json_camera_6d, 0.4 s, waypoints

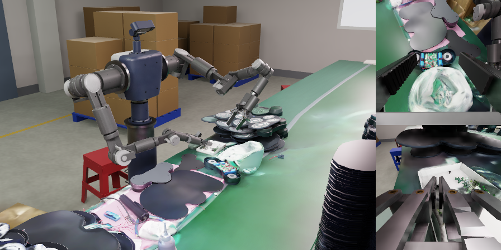R 131 114 2188, 73 20 65, 60 28 -75, 5. L 225 10 1840, -57 82 -2, -47 -31 83, 73. Camera 873, 0 -94 -34
{"right": {"position": [0.131, 0.114, 2.188], "rotation": [0.333, -0.940, -0.080, 0.598, 0.276, -0.753], "gripper": 0.005}, "left": {"position": [0.225, 0.010, 1.840], "rotation": [-0.676, -0.477, -0.562, -0.471, -0.307, 0.827], "gripper": 0.073}}

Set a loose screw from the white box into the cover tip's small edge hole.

{"right": {"position": [0.127, 0.098, 2.181], "rotation": [0.334, -0.940, -0.075, 0.603, 0.274, -0.749], "gripper": 0.002}, "left": {"position": [0.225, 0.010, 1.841], "rotation": [-0.685, -0.471, -0.556, -0.465, -0.305, 0.831], "gripper": 0.075}}
